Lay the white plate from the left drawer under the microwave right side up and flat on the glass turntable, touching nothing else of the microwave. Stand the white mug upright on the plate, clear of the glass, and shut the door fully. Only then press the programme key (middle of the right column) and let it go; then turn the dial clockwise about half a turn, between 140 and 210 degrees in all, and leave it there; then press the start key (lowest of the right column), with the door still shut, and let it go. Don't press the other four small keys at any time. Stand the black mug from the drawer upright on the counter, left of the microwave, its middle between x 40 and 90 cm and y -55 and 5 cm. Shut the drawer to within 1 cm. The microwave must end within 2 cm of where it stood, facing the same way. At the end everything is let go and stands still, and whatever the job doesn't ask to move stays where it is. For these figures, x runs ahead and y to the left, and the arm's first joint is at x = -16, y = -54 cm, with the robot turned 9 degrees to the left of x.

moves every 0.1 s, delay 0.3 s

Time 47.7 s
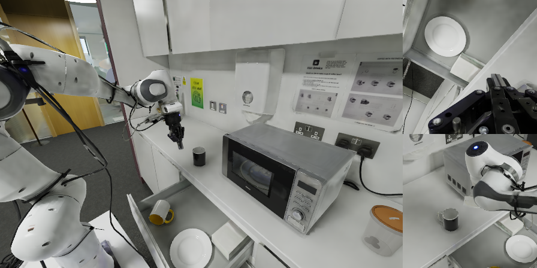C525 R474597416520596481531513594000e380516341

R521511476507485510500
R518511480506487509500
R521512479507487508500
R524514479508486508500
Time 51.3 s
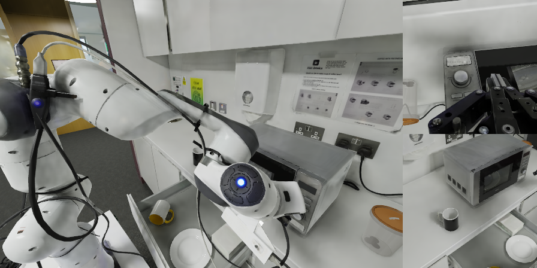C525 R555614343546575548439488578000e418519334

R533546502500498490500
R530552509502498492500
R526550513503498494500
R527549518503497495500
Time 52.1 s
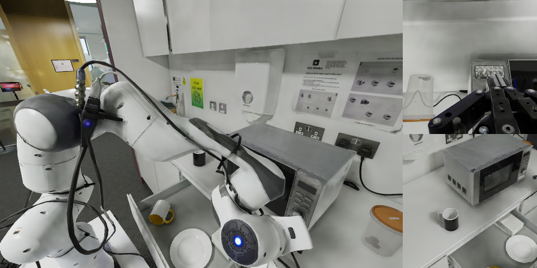C525 R567631338561563548439500579000e435527335

R527516526502497499500
R524513525501497500500
R521512523501497500500
R517511520
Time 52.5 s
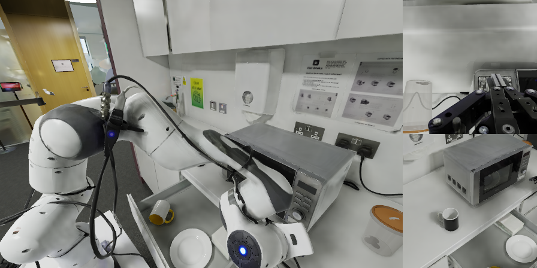C525 R574638342563560549439500579000e442532335

R515510520
R514510520
R513510520
R514511521
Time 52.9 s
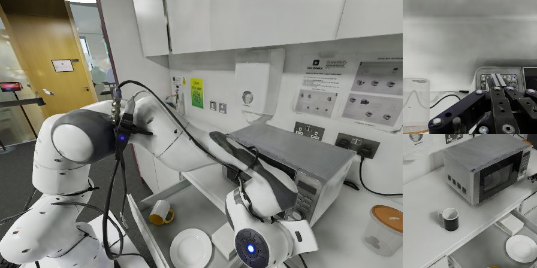C525 R577639344563559549438501578000e445534336

R514511521
R514512521501499503500
R511512520501499503500
R509512519501499503500
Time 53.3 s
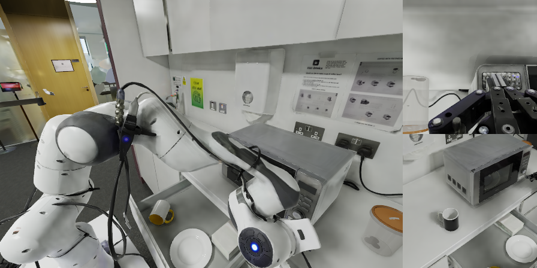C525 R579638345564559550437502578000e446535336

R507512517501499503500
R506511517501499503500
R505511516501499503500
R505511516501499503500
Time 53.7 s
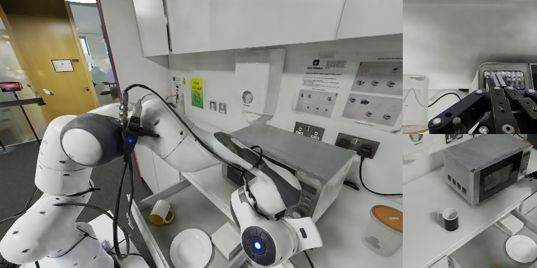C525 R581639346564559550437502578000e447536336

R504510514501499503500
R503508510
R502504506
R502501505
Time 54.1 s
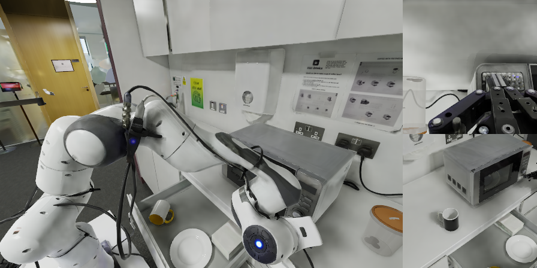C525 R582640348563559551437500578000e448537337

R502499505
R502498505
R501498505
R501499504
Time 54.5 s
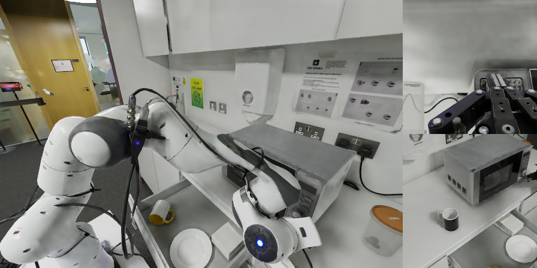C525 R582642349562560551438499578000e449538337

R500499504
R499498503
R499499503
R499499502
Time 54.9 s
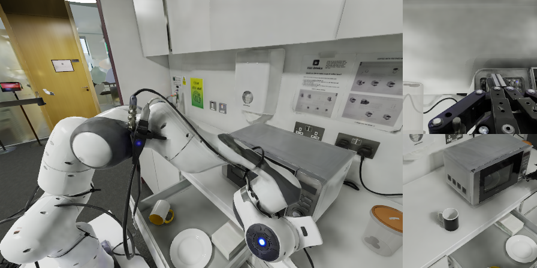C525 R583642349562560551437499578000e449539337

R499498501
hold
hold
hold
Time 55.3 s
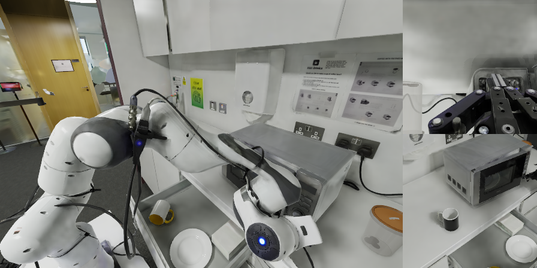C525 R583642350562560551437499578000e449538337

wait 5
R487499492
R475499484
R463498475
R454498469
R451488467494496503500
R451479466489492506500
R455469470485489510500
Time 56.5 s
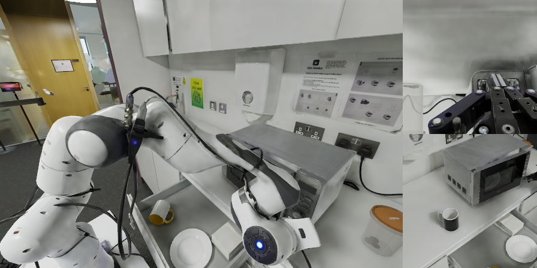C525 R578642347561560552437498577000e446536336

R459463474484488513500
R461463476483488514500
R463465478483488514500
R465467478483488514500
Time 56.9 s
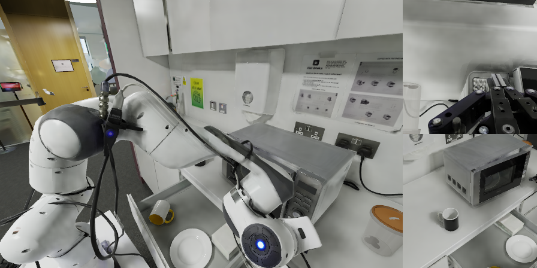C525 R569634340550571550428502569000e439530335

R468468477482488514500
R472463479482490515500
R476458482482491515500
R485449498486500513500
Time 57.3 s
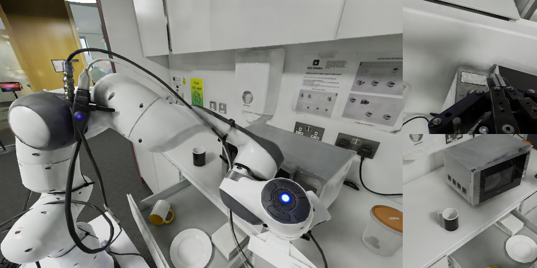C525 R561624337534584542419503559000e432525334

R494442512489509511500
R502440526493517508500
R507441533495522506500
R510442535496525504500
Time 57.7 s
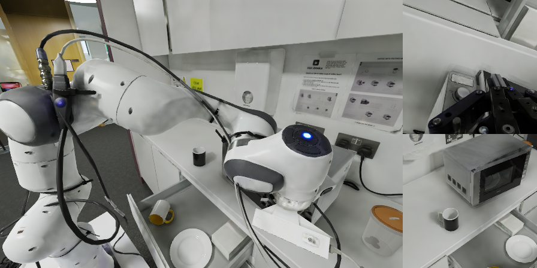C525 R555611335518594529415500552000e427523335

R512444535497526504500
R518449537497525504500
R524453539497524504500
R530473530498517503500
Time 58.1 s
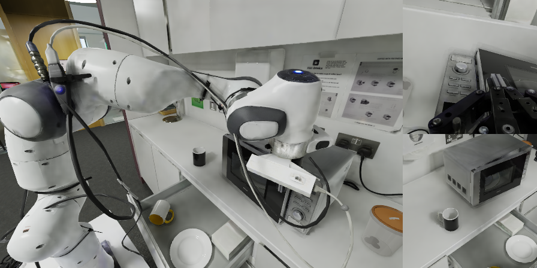C525 R558591347518596520428499569000e425522338

R533492520498510502500
R532507509498505502500
R529512503498502502500
R524510501
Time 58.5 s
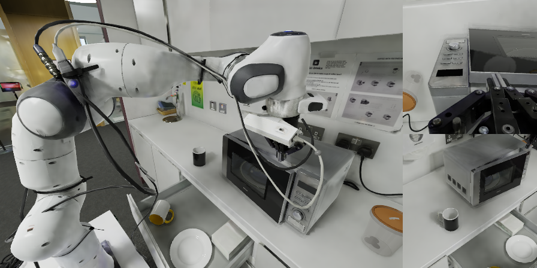C525 R562576361520597515444498583000e428524342

R519506500
R516504499
R514503499
R514504499
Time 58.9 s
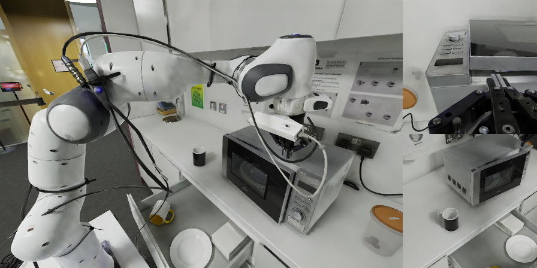C525 R569578365519597512447500584000e436529345

R514505500
R511505499
R509505498
R507505497
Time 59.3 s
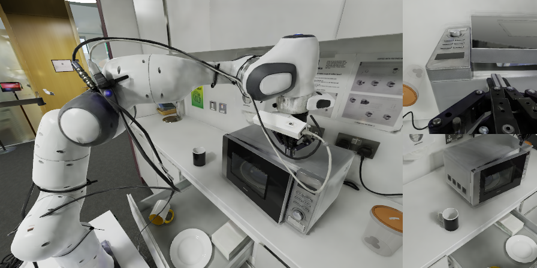C525 R571577366519597511447501585000e439531346

R505504497
R504504497
R504504497
R504504497
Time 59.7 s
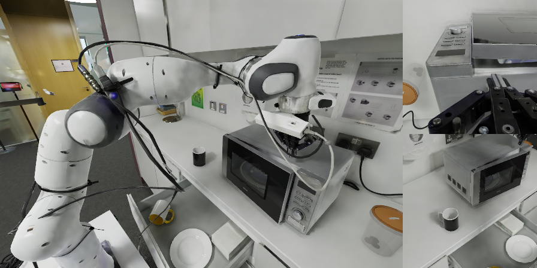C525 R573577366519598511447501585000e441533346

R503503499
R502502500
hold
hold
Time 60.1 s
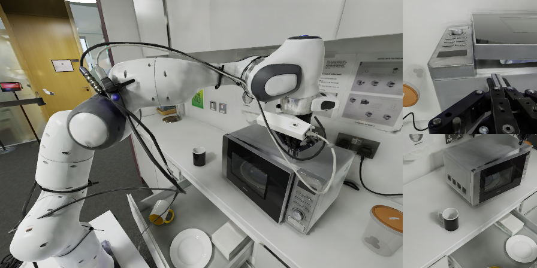C525 R573578365519598512448500585000e442533346

hold
hold
hold
hold
